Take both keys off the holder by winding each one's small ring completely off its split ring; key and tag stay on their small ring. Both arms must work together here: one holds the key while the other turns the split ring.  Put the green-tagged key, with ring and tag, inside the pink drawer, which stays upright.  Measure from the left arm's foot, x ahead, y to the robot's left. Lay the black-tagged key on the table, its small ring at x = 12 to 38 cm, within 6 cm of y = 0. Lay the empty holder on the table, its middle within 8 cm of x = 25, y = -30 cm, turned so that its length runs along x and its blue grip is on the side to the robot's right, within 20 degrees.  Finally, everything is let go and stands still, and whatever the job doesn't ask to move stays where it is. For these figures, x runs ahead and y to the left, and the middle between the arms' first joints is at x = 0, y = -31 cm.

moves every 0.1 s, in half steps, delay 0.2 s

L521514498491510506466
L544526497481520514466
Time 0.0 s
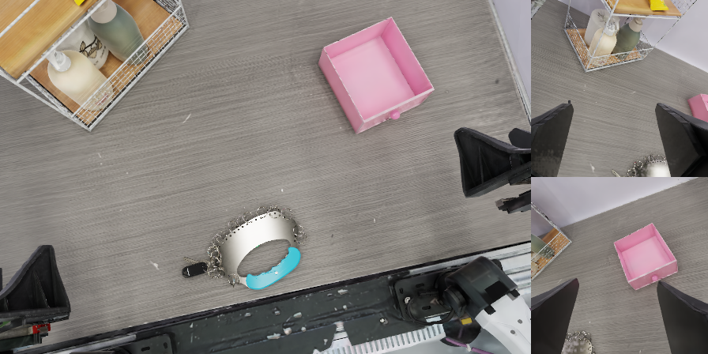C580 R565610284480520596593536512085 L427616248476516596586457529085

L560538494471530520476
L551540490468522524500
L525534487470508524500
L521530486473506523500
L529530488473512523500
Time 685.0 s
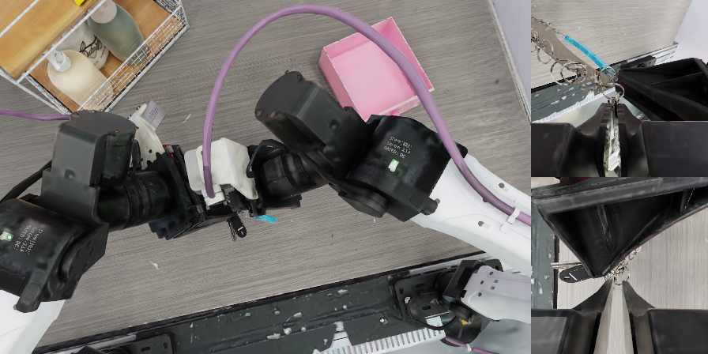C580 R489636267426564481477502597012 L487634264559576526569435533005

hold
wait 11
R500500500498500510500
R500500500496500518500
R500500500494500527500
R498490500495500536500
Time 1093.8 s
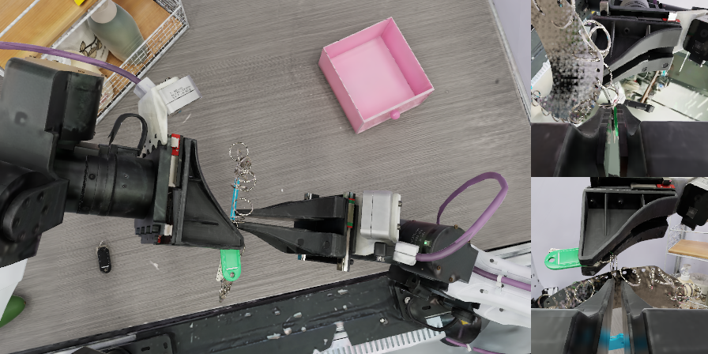C580 R492610258411456512512502599010 L493606254586551494551414500004

R501482488504488509500
R501480486504492509500
R501480488502492509500
R500482490503494507500
R501486494503496507500
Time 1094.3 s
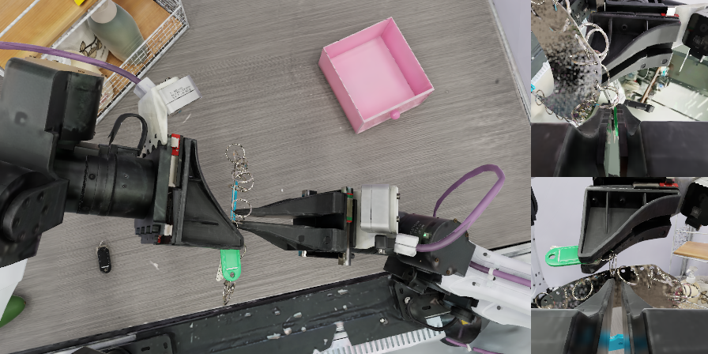C580 R492610258411455507508501600010 L493606254586551494551414500004

R501486496
R500488498
R500492500
R500494502
R498494502
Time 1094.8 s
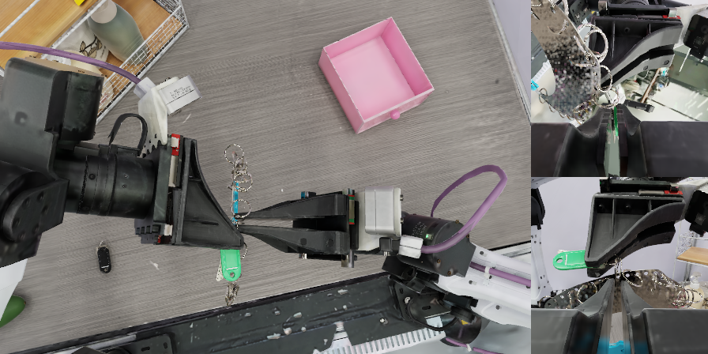C580 R492609257412452505505500600010 L493606254586551494551414500004

R498496502
R498496502
hold
hold
hold
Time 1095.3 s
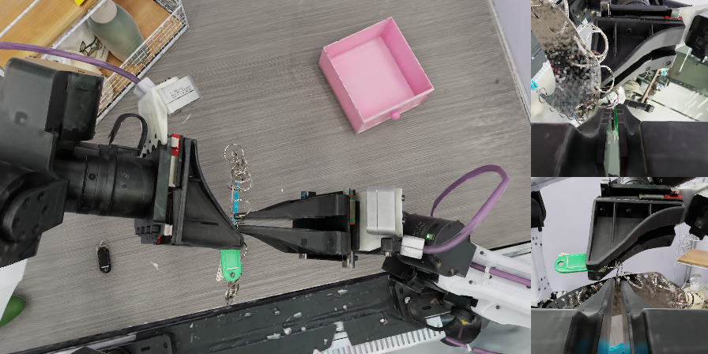C580 R492608257413451504505500600010 L493606254586551494551414500004

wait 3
R500502502498500498489
R500502502498500498489
R500502502498500498495
hold
hold
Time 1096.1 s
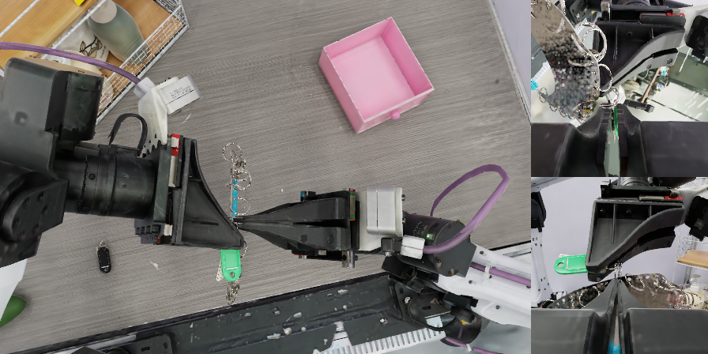C580 R492607257413451504505500600003 L493606254586551494551414500004

hold
hold
hold
hold
hold
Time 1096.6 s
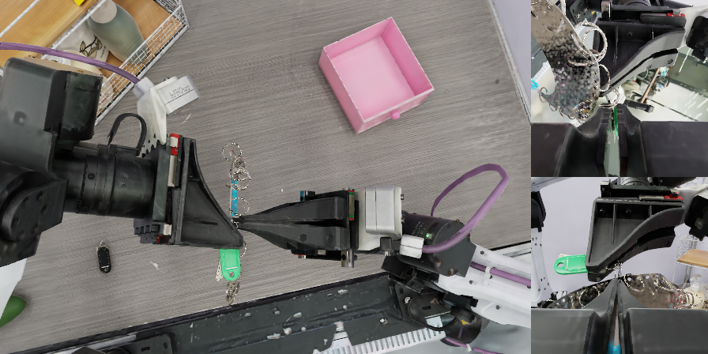C580 R492607257413452504505500600003 L493606254586551494551414500004

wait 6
L498500502501500496497
L496500501500500492497
L496500501499500487497
L496496499501502484497
R505494497 L496494499506502483497
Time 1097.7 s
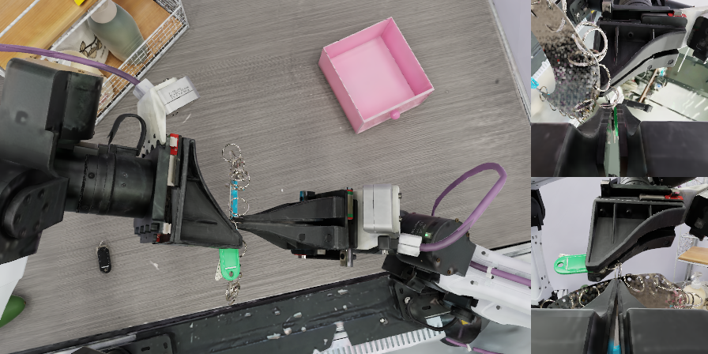C580 R491608257412453505505501600003 L493606254586550494550414502004

R505488497503500507498 L496490499508502481497
R505488497503500507498 L496490497508502481497
R507488497503502507498 L496490497508502481497
R506488499503502507498 L496492497508500481497
R506488499503502507498 L496492497506500481497
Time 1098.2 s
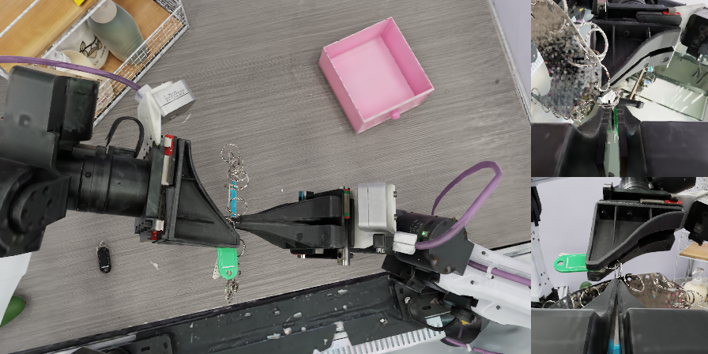C580 R491609257411455505504502600003 L492607254590542492542410504004

R506488501503502507498 L496492497506500483497
R506490501503502507498 L498492500503500484497
R505492503503504505498 L496496501503498486497
R504494503 L496498501503498486497
R502494502 L496500501503496486497
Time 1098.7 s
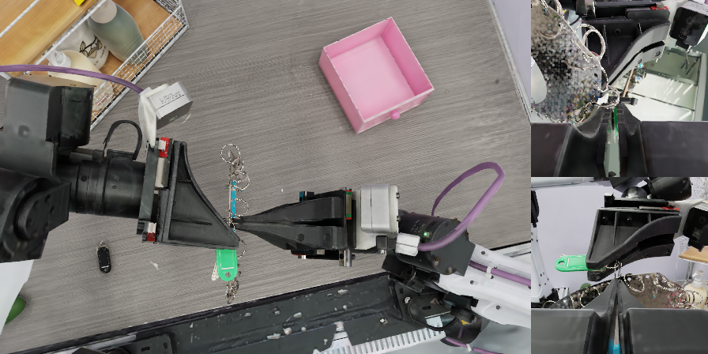C580 R491609257412453504504501600003 L492606253595531492532405503004

R503494505 L495500503502496488497
R503494505 L495500503502496492497
R503494505 L495500503
R502496502 L495500503
R502496502 L496502501
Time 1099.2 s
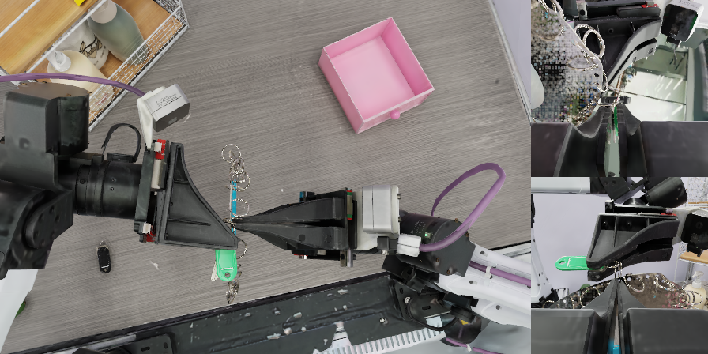C580 R491609257412453504504501600003 L492606253597523492523403503004

L496504501
L496504499
L496504499
L496504499
L498504500
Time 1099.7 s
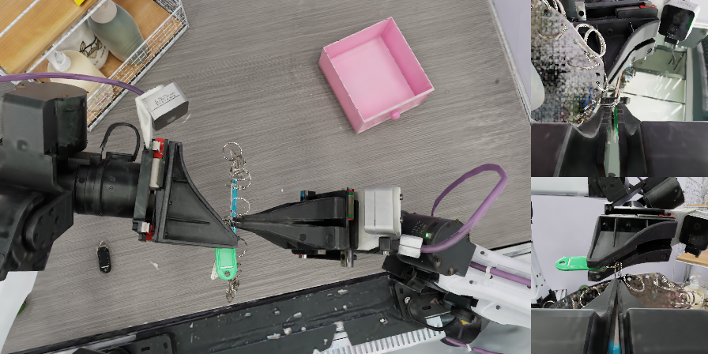C580 R492608257412452504505500600003 L492606254597522492522402502004

hold
hold
hold
hold
hold
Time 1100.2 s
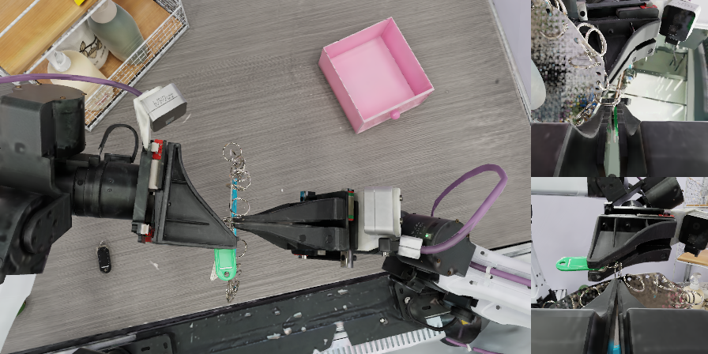C580 R492608257412452504505500600003 L492606254597522493522403502004

L498502502498500498497
L498502502497500493497
L498502502498500489497
R502496500 L500500500501500486497
R504492501 L502496500501502484497
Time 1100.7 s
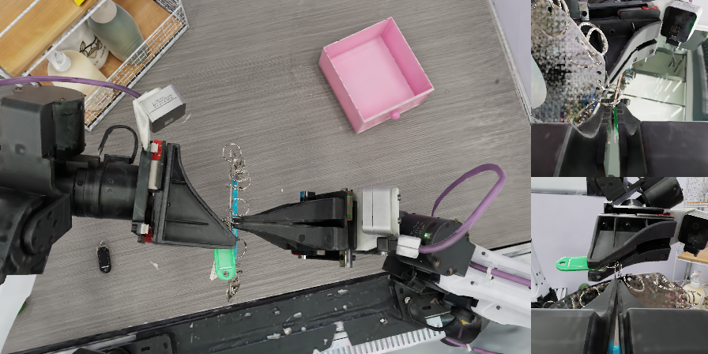C580 R491609257411454505505500600003 L492607254597522494522403504004

R504488499501500506498 L504494503502504482497
R506486501501500506498 L505492503502506482497
R506486501501500506498 L505494503502506482497
R504486499501500506498 L505494503502506482497
R504488499503500507498 L505494503502506482497
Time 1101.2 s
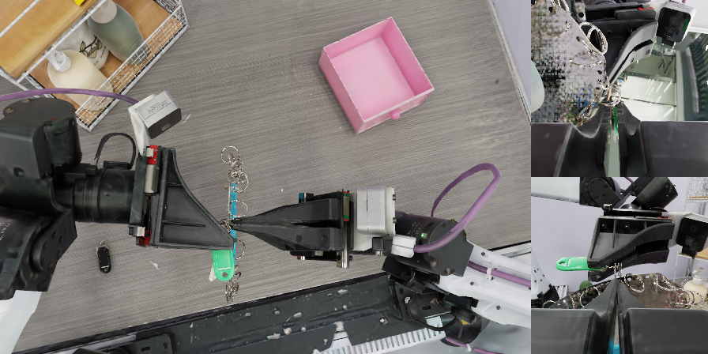C580 R491610257411455505505501600003 L491608253599515496515401505004

R504486499503500507498 L505494503502506482497
R504486499503500507498 L507494504504506482497
R504486501503500507498 L507494504504506482497
R504486501501500506498 L507496504503506484497
R502488498 L507496504503506484497
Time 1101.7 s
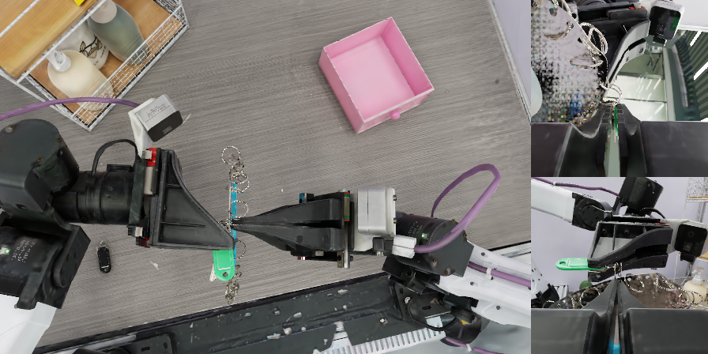C580 R491610257411455505505501600003 L491608253600506496506400507004

R502488498 L508498502503508484497
R500488498 L508498502503508484497
R501490496 L506502499503508486497
R500492492504496503498 L505502497504506491497
R500492490504494503498 L505502495503506495497
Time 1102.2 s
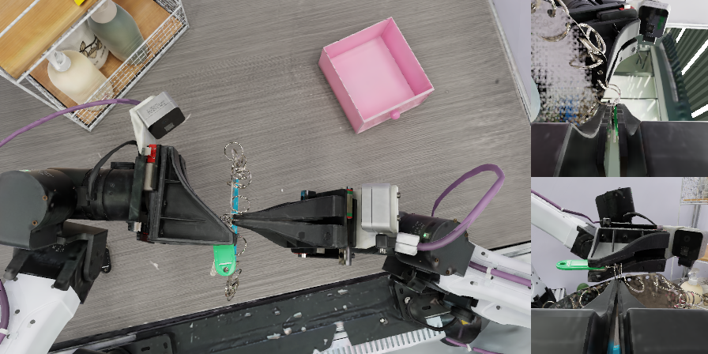C580 R492609258412454507507502600003 L492607255600497496497400507004

R500494490504496501498 L505504495505506497497
R498496491 L505508495505506497497
R497500493 L505510497504506499497
R497500493 L505512497504506499497
R497500493 L505512497504506499497
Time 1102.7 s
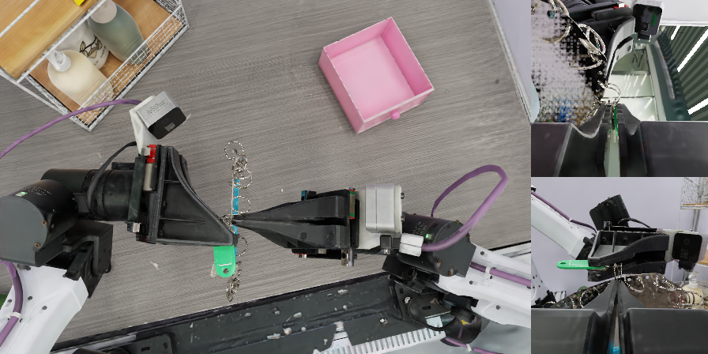C580 R492608258413452506506502600003 L492606254600493496493400507004

R497502493 L505512497504506499497
R497502493 L507514497504506501497
R497502495 L509514498504506501497
R497502495 L509516498504506501497
R497502495 L511516498504506501497
R497502493 L511518498504506501497
R497502495 L511518498504506501497
R497502495 L511520498504506501497
R496502497 L511520498504506501497
R497502495 L511522498504506501497
R496502497 L511524498504506501497
R496502497 L511524498504506501497
L511522498504506501497
L510522500502506502497
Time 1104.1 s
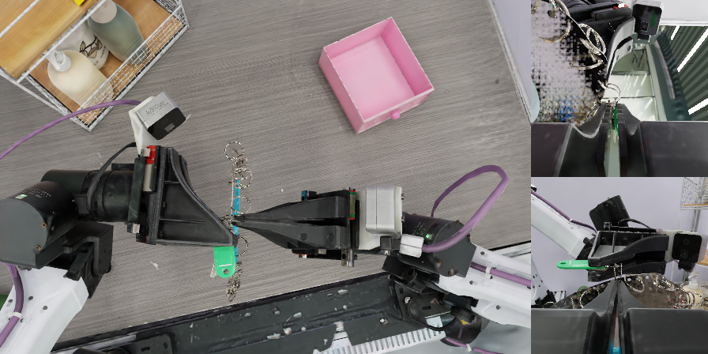C580 R492608257412452506506501600003 L492606254600493496493400506004

L510522500502506502497
L510522500502506502497
L510520500500506502497
L510518500
R498496498 L511514498
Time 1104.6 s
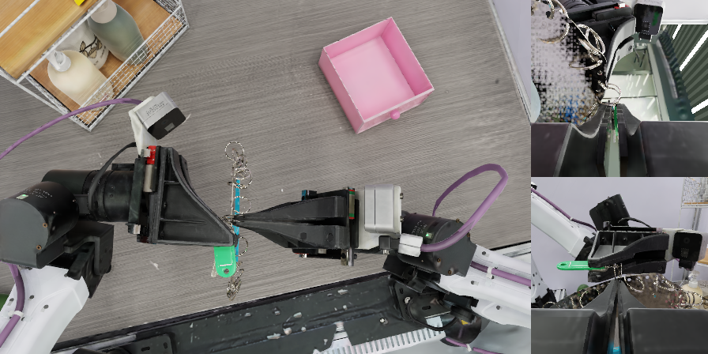C580 R492609258412453506506501600003 L492607254600493496493400504004

R498496498 L511514498
R498496498 L509514498
R498496498 L509514498
R498496498 L509514498
R498494498 L507514497
R498496498 L507516497496504501497
R500496498 L507516497496504501497
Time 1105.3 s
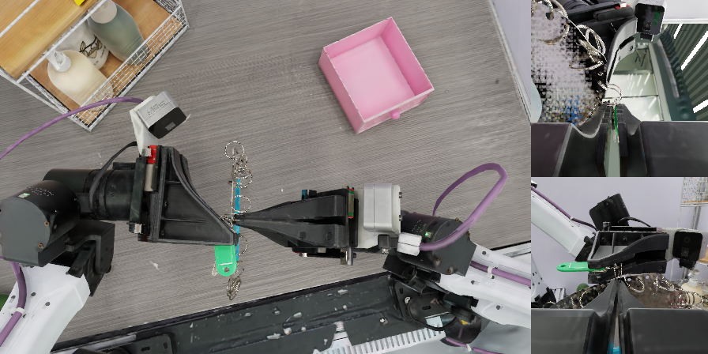C580 R492609258412453506506501600003 L492607254600493496493400503004

R500496498 L507518497496504501497
R500496498 L507518497493504503497
L506516499494504501496
R500506498 L506512501
R501508496 L508510502
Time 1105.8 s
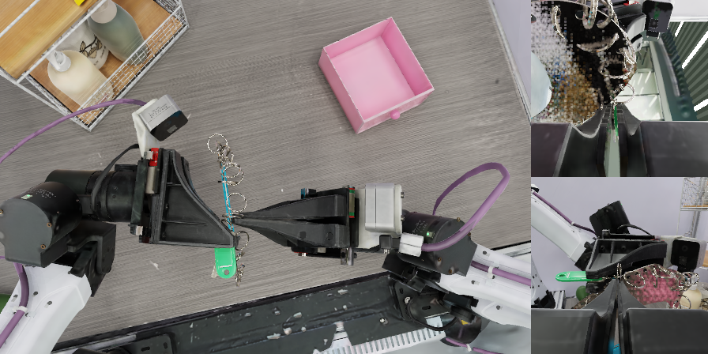C580 R492607258412452505506500600002 L492608254600493495494400503004

R501508494 L506510501
R501508494 L506508501494502501497
R501508494 L506508501494502501497
R501508494 L505508503494502501497
R501508494 L505508503494502501497
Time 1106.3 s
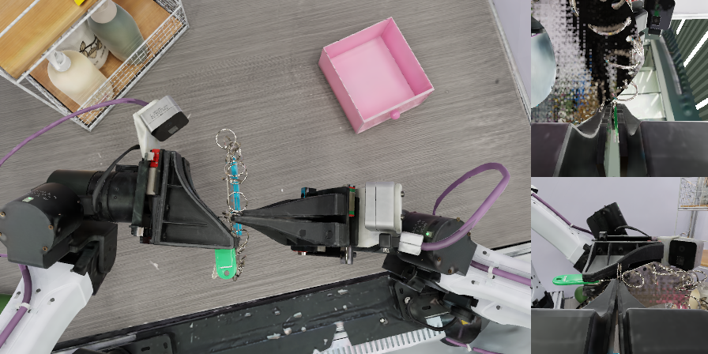C580 R492607259412452507507501600002 L492609254600493494493400502004

R501508494 L505508503494502501497
R501506494 L505508503492502500497
R501506496 L505508503492502500497
R501506496 L505506503492500500497
R501504496 L507506504492500500497
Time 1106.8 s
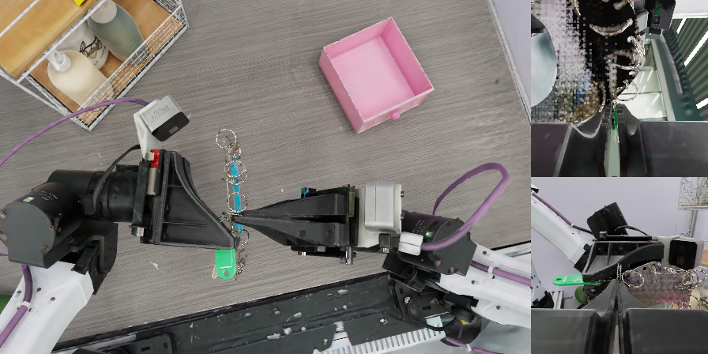C580 R492608258412452507507501600002 L492609253600494493494400501004

R501504496 L505504503492500500497
L505504505494500501497
L505502505494498501497
L505502507494498501497
L505502505
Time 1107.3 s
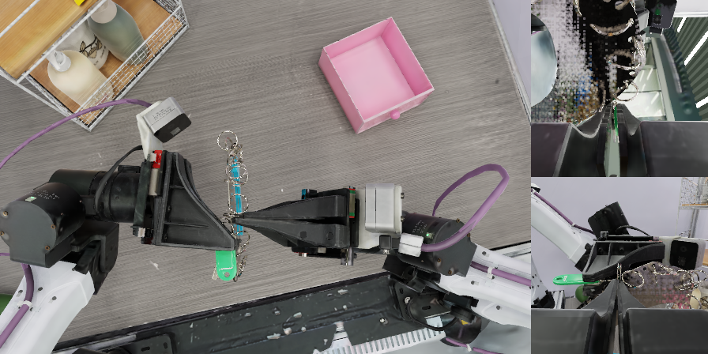C580 R492608258412452506507501600002 L492610253600494492494400502004

L505500505
L505498507
L505498507
R500500500499498494498 L503492507500496498497
R500502500499498487498 L501486506502492498497
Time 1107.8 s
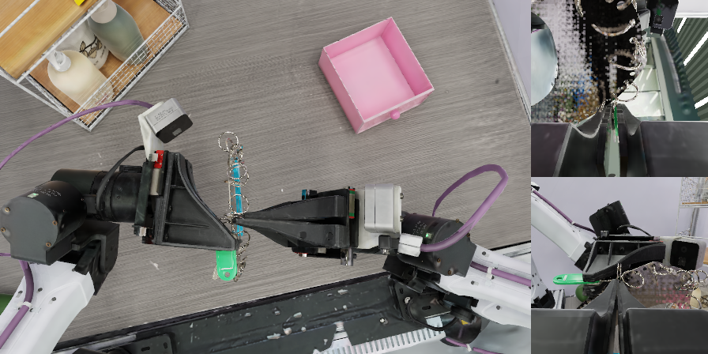C580 R492609258412453507507501600002 L492610253600495492495400503004

R501508504498498471498 L497478505506486499497
R501512506499498457498 L491468506514480501496
R499522514497500444498 L481466510522472503496
R496542530495504436498 L476468517529466506496
R493572543489514426498 L468476524537460510496
R494600550484520419498 L466480527540458513496
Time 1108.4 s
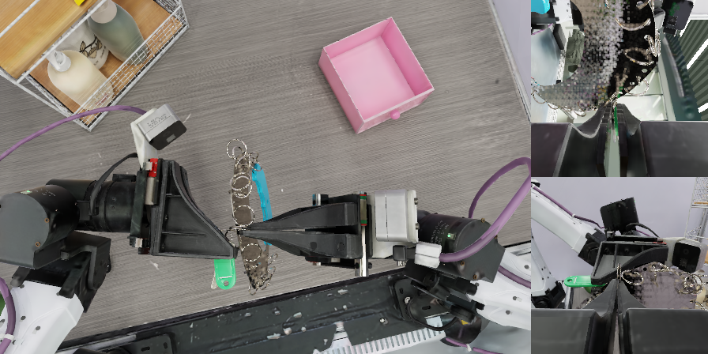C580 R494604255409460501502498600002 L492609251600496495496400502005

R495622552481530416498 L464484527543458517496
R501636555477540415498 L462482523547460520496
R506636557476548419498 L461478522548464524496
R515630556478554422498 L459478520550464527496
R522622562479558426498 L459480520547466528496
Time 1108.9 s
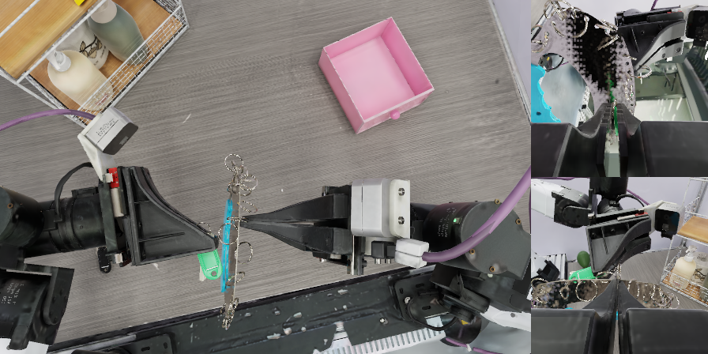C580 R493603257401485507507498600002 L485609254598504518507401485005

R528616563481560426498 L457482520547468530496
R530616563478560428498 L457482520546468532497
R534620562476558428498 L455480521546470532497
R541620560474558429498 L455482521546470534497
R545616559472558431498 L455480521546470536497
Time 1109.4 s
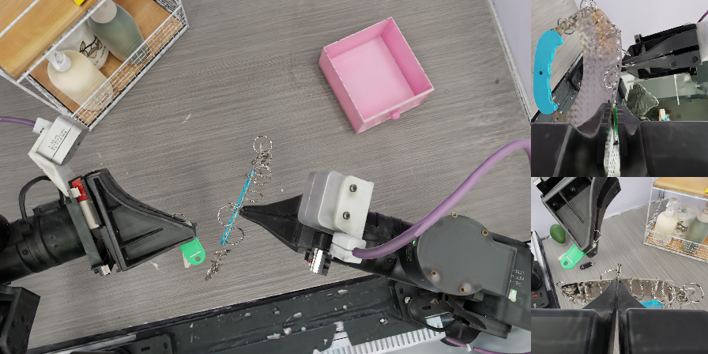C580 R493610261405511530530503595002 L479610257592515537527408470005

R550610555471558433498 L454480523546472536497
R554606552471558435498 L452480525545472538497
R560604547470558437498 L449480528543472540496
R562602544469556436498 L449480528541474539497
R565600540466554438498 L449478528540474541497
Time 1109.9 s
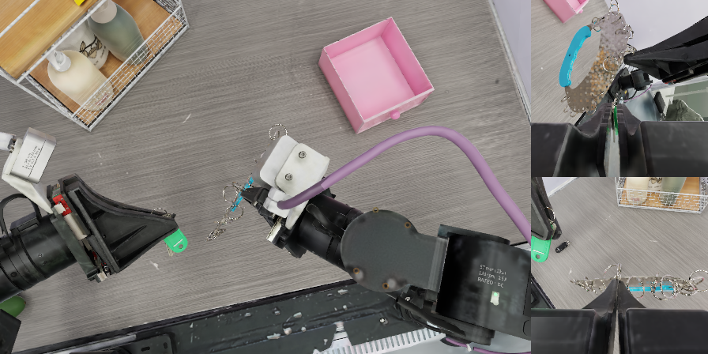C580 R493617267420536549554506584002 L472615260581526552549421463005

R569598539466554438498 L449478528540474541497
R576596538464554439498 L449478528538474543497
R583592542464556439498 L449474530538476543497
R585590541463556441498 L446474532536476542497
R591588542463558443498 L449472530534478542497
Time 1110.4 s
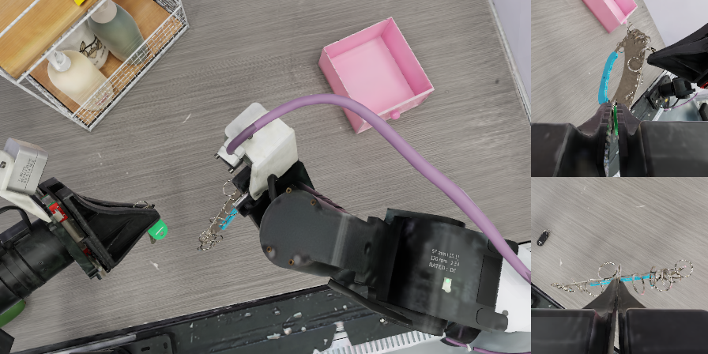C580 R492623270438556554570510570002 L465619263568536563568437463005

R593584536461556445498 L451470527532484542496
R595582532460556447498 L454468525532488543497
R594576528457554450498 L454464525532496543497
R594574520455552454498 L456464525530502543497
R593572515452550457498 L458464526530508541497
